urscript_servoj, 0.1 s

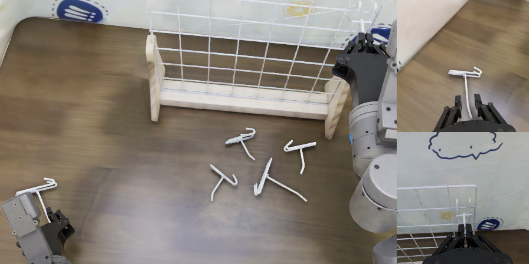R joints 9 6 -17 -113 17 42 -27, 570 -155 329, 98 -2 -21, -2 -100 0, 3. L joints 34 8 6 -117 -26 18 43, 336 330 66, 70 44 -56, 53 -85 0, 22. Camera 131 36 905, 42 4 -90, 10 -100 0
servoj([0.1495, 0.1054, -0.3051, -1.9797, 0.2916, 0.7288, -0.4758]) # right
rq_move(244) # right
servoj([0.5907, 0.1311, 0.1037, -2.0458, -0.4586, 0.3177, 0.7489]) # left
rq_move(177) # left

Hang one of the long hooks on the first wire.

servoj([0.1131, 0.1332, -0.3274, -2.0322, 0.3102, 0.7297, -0.5097]) # right
rq_move(255) # right
servoj([0.5869, 0.1518, 0.1153, -2.0451, -0.4809, 0.3074, 0.7668]) # left
rq_move(178) # left
